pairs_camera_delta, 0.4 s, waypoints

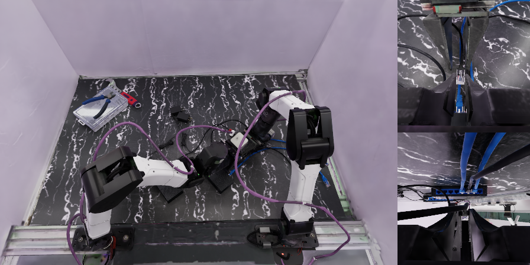R 162 70 875, -42 76 50, 64 64 -42, 23. L 137 85 853, 72 -29 63, 63 66 -41, 11. Camera 843, 0 -53 -84

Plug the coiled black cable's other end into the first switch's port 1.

R: position x=+0 y=-1 z=+0 rotation rx=+0.0 ry=-0.1 rz=+0.4 grip=+1 | L: position x=+0 y=-2 z=+0 rotation rx=+0.1 ry=+0.2 rz=-0.3 grip=-11
